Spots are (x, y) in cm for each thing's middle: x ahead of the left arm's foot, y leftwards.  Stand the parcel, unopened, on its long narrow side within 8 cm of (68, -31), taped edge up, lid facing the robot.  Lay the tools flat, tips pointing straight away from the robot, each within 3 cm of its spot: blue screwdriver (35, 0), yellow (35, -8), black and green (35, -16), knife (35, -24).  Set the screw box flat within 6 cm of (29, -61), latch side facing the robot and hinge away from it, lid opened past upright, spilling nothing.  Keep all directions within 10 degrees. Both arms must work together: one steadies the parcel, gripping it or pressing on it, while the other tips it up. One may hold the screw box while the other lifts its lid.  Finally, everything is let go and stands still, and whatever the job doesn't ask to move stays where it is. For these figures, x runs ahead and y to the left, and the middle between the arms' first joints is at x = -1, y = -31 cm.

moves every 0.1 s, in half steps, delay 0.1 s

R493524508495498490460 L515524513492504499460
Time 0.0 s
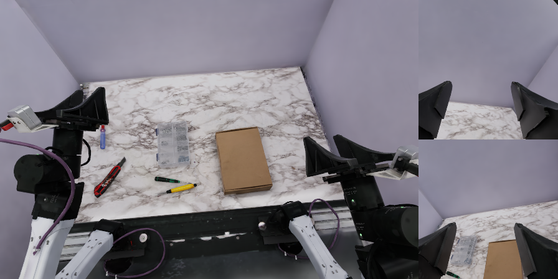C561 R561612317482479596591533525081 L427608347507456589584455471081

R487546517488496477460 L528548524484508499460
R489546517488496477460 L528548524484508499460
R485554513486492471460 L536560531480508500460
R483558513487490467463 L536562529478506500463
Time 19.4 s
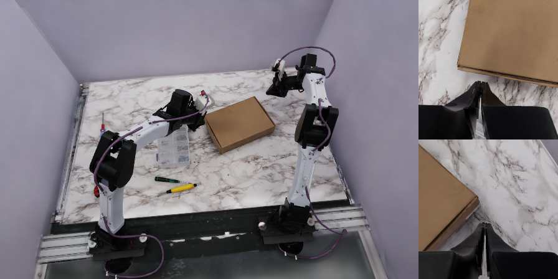C561 R561711430423553536540497592000 L491716395565561545556502417000

R490524475483498511500 L498496498
R493516481488500505500 L498510498
R495510488492500503500 L498514498
R498506494 L500510500
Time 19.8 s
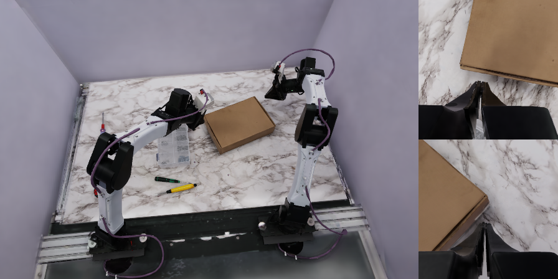C561 R560714427420551532539505592000 L491714395565560547557502418000

R500502498 L500508500
R500502500 L500508502
L500508500
L500508500
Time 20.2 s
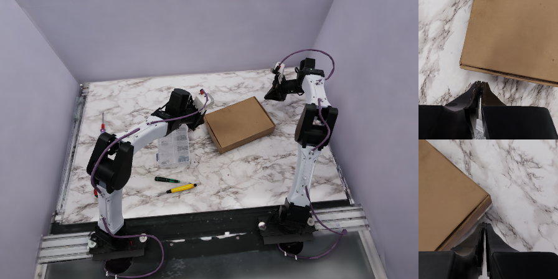C561 R560714427420551531539506592000 L491714395565560547557502418000

L500508502
L500508500
R490518495 L500526502502504504500
R481534490500498496500 L500544502506508506500
R481548490 L500562502507512509500
R484532505508498495500 L502574504509516511500
R489526517515498493500 L504574506513518511500
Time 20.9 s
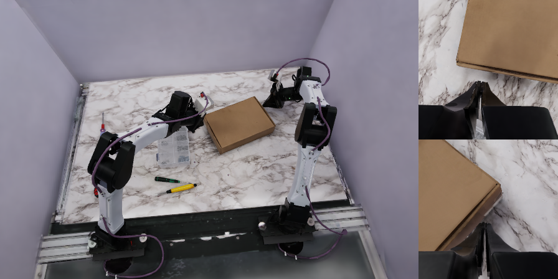C561 R559724423419552527539513591000 L490719394564562545555503417000

R488532519515498493500 L505566510515520511500
R481516515512498495500 L517538513513516507500
R471504508510498495500 L529514518512512503500
R466492503506498496500 L535496519512510499500
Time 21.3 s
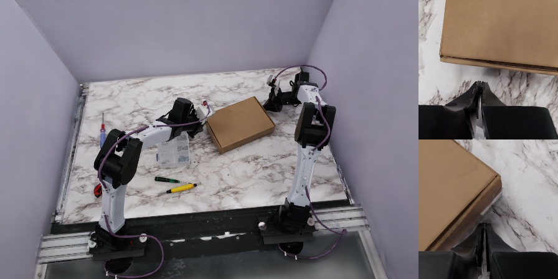C561 R558730423419551529539510592000 L490729394563566542550508414000

R462480503506498496500 L540480525514510495500
R467466508508498499500 L538468531517508491500
R472464504506498498500 L534462533517508491500
R476464502504498498500 L528466528515506491500
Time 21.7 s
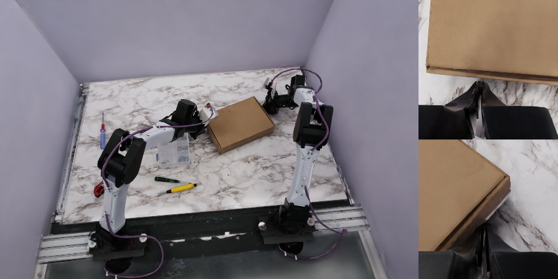C561 R555733422418551528538511592000 L492730393563565541548509413000

R476464502504496498500 L526470526513506493500
R478464502504496496500 L524474522513506493500
R478464502506496496500 L522476522513506493500
R480464502506496496500 L522476522513506493500
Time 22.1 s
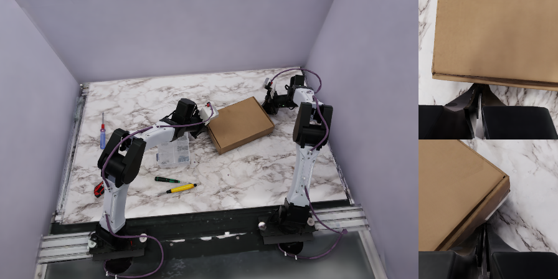C561 R555733422418550528538511592000 L493729394564564542548510413000

R482464503506498496500 L521478520510506495500
R484466503506498496500 L519480517508506495500
R484468503 L517480515508504495500
R473466508508496505500 L513474517510506497500
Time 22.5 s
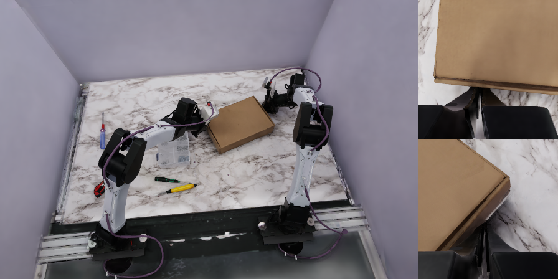C561 R555731422420552529539508592000 L494729396564563543547511413000

R467470511509494511500 L506466521514506497500
R458466519515490515500 L501450536522508498500
R450458524521488518500 L496436548528510498500
R439438533530484522500 L489416563538512501500
